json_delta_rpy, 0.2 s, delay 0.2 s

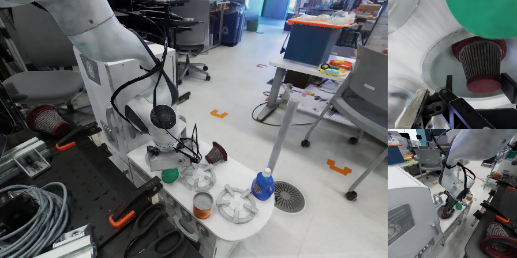R 594 163 17, 30 40 -87, -83 55 -3, 66. Camera 232 -334 595, 59 56 -59, 70 -71 3

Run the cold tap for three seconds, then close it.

{"arm": {"position": {"x": 20.4, "y": -17.1, "z": 10.9}, "rotation": {"roll": -0.8, "pitch": -0.6, "yaw": 3.5}, "grip": 0.35}}
